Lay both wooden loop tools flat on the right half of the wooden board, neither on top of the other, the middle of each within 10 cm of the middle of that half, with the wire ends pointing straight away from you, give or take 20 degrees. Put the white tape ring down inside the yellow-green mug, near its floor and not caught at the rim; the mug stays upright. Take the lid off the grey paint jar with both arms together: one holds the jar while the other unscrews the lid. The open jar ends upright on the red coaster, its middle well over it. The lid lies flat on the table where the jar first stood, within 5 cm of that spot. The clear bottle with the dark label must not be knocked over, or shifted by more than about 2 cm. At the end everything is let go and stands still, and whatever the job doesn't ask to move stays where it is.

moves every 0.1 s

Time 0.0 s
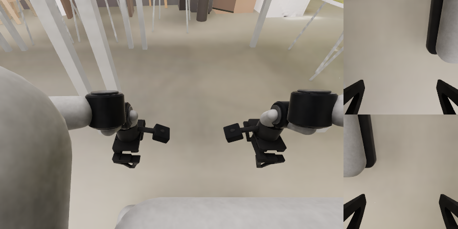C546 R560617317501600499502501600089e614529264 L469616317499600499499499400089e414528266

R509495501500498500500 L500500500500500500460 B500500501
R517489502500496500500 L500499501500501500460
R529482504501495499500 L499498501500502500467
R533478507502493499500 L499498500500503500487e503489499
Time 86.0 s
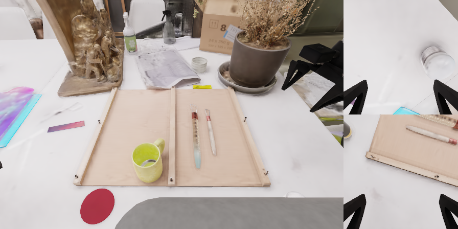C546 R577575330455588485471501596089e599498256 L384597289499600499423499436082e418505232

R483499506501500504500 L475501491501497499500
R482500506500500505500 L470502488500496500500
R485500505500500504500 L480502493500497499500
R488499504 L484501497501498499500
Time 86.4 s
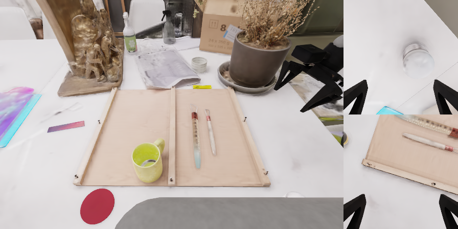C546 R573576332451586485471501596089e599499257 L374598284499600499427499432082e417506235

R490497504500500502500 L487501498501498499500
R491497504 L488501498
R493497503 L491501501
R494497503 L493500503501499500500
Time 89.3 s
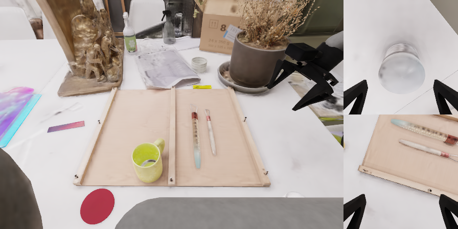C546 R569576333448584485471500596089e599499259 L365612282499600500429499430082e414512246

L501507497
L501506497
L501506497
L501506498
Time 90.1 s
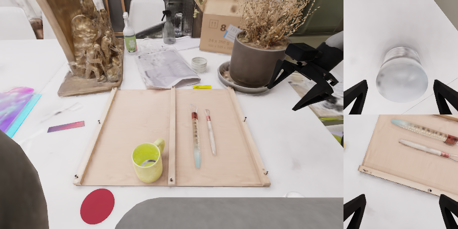C546 R569576333448584485471500596089e599499259 L365615282499600500429500430082e414514248

L501500498
L501500498
hold
hold
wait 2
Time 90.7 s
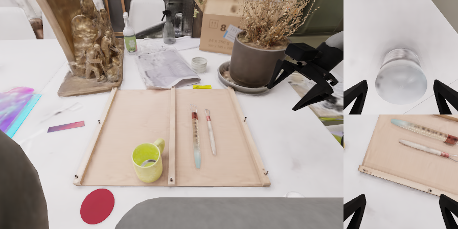C546 R569576333448584485471500596089e599499259 L365616282500600500429500430082e414514248

L500500499500500500460
L500500499500500500460
L499499500500500500460
L499499500500500500460
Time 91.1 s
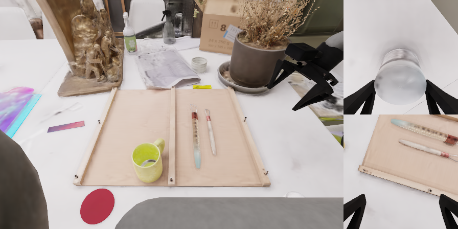C546 R569576333448584485471500596089e599499259 L365616282500600500429499430060e414514248

L500499500500500500460
L500499500500500500460
R492500502500500502500 L501490501
R485502503499500504500 L502481501
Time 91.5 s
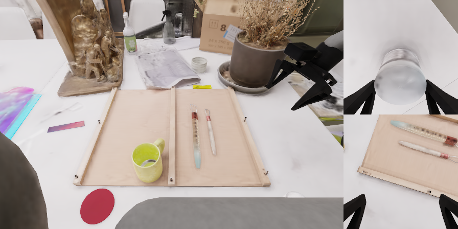C546 R567576333447583484471500596089e599499260 L366614282500600500429500430060e414513247

R478504505498499506500 L512478508500505500490
R474505505498499507500 L522479512500509500490
R478505505499500506500 L523484512499509500490
R479504505498500506500 L522485513499509501490
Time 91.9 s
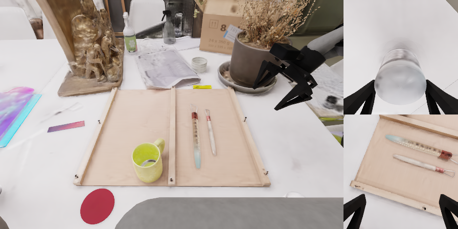C546 R559578335441579482471500596089e598501264 L374608288501600501422502437060e415509243

R475504505498499507500 L524486512499511501490
R473506506498499507500 L529485515500512500490
R484504504499500504500 L516489509500507501490
R483504504499500504500 L515490507499507501490
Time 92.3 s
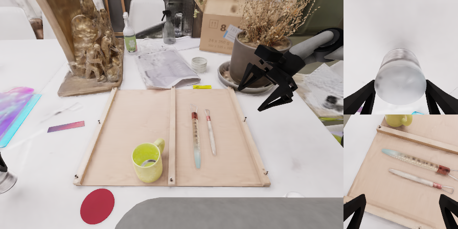C546 R550580337435573479470500595089e597504269 L383604294501600502415502448060e417507240

R477503507499500507500 L522489509498509501490
R472505507497500508500 L531485516499512500490
R483505504498500504500 L518489511500508501490
R484503505499500504500 L517490511500508501490
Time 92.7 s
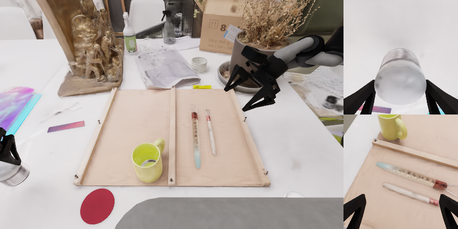C546 R541582339429566476469501595089e596507274 L392601297501600500409501459060e417505239

R479503508499500506500e500512512 L523488514500510501490
R474506509498500508500e499516515 L530485518500512501490
R484507503498500504500 L519488513500508501490
R484507502498500504500 L517488513500508501490
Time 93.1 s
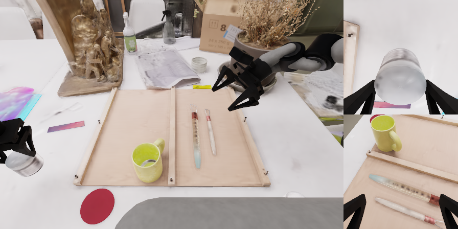C546 R531584341423559474468500595089e595513280 L401597303500600500404500471060e418504240

R479503507499501506500 L524487514499510500490
R474505509498501508500 L531483520500513501490
R482505504498499505500 L520487515501508501490
R483504505499500505500 L518488512500508501490
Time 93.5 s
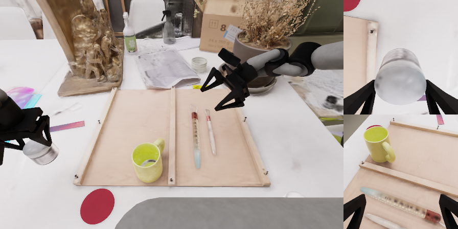C546 R523585343419552473469501595089e593517284 L411593308501600500401501483060e419503243

R478503507499500506500 L523488513499510501490
R474505508498500507500 L530484519501513501490
R481504503498499505500 L520488514501509501490
R483504504499500505500 L518489511500508501490
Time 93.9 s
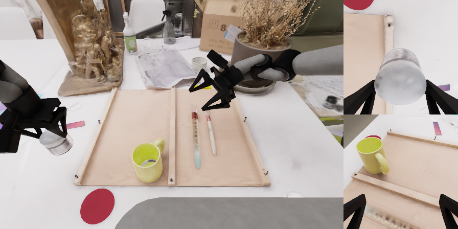C546 R514587345415544471468501595089e589523290 L421590314501600500400501496060e421501247

R479503508499501507500 L523488514499510501490
R474505508498501508500 L530484520500512501490
R481504502498499505500 L520488514501508501490
R482504502498499505500e496517508 L519494511500508501490
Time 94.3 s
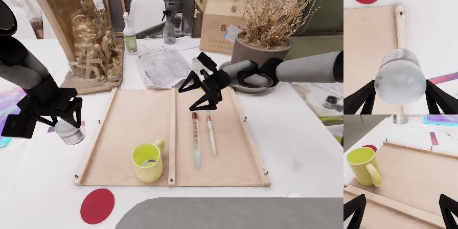C546 R506589347412537470468501595089e587528293 L429586319500600500400500507060e423500252

R478503505498500507500e493522509 L525497513500510500490
R476509503497499507500 L533496519500513500490
R472513497496497507500 L535499519500513500490
R472508498497497509500 L533502518500513500490
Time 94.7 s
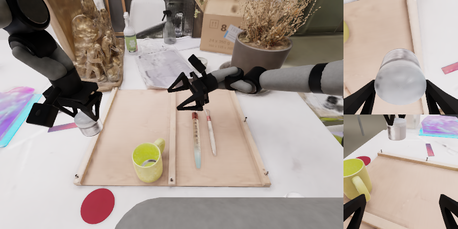C546 R497590350409526469468501595089e583537297 L439586326500600501402500521060e425500259

R472506498498497509500 L534502518500513500490
R484504498498498505500 L522500511499508500490
R485504496498498505500 L521500511500507500490
R484502498498498506500 L521500512500508500490
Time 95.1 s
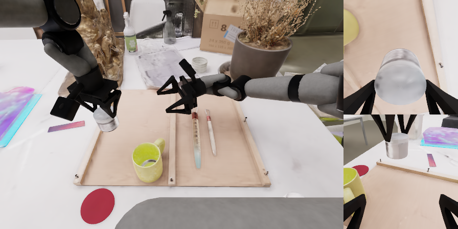C546 R487592349407515466465500594089e577545300 L451588332500600500406500535060e428502268

R484504498498498506500 L523500514500509500490
R484504495498497505500 L520500511499508500490
R491502497499498503500 L510500506499505501490
R493501498499499503500 L508499505500503500490
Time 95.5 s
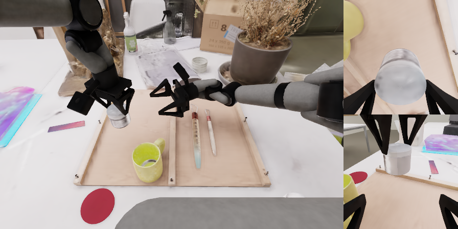C546 R482594348407508463463501593089e573550301 L458589335500600500410500544060e431503274

R493501498499499504500 L508498505500503500490
R492501497499498504500 L509497506500504500490
R494502496499498503500 L508497505500503500490
R495500498 L506498503500502500490e508495504
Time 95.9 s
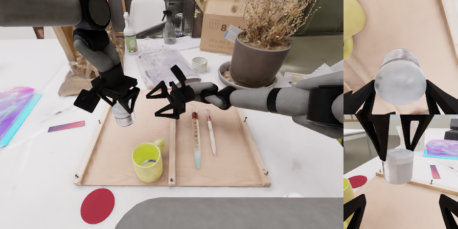C546 R479594347408504462462501592089e571553301 L461589337501600500412501547060e432504276

R496500498500499501500 L504498503500502501490e508495504
R496500499500499502500 L504497505
R497501499 L506495507501502500490
R497502498500499502500 L505495506
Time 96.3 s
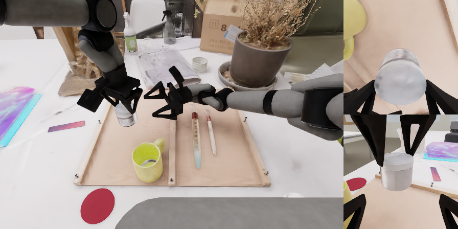C546 R477595347408501461461500592089e569555302 L463590338500600499413501549060e434504277

R498501498 L503496504
L501497502
L501496501
L501496501
L500497501
